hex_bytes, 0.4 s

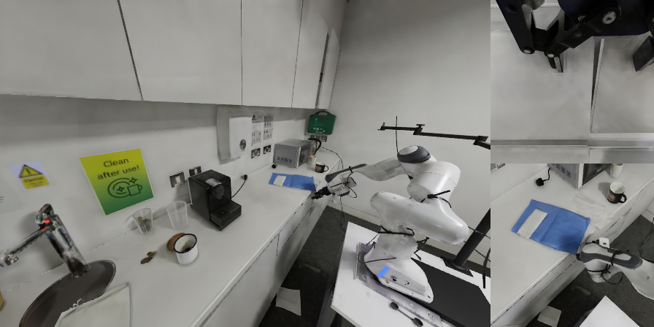R 606 710 1047, -53 71 46, 66 0 75, 88. Camera 605, 0 35 94, 100 0 0

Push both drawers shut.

7577E1691800800800001
